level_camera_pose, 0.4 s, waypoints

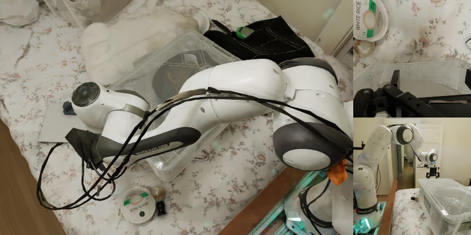R -204 848 313, 2 100 -1, -70 2 71, 87. Camera 1069, 0 89 45, 100 1 0
R449712328502600499430502571087

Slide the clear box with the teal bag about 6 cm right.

R456712335500600500428500570088
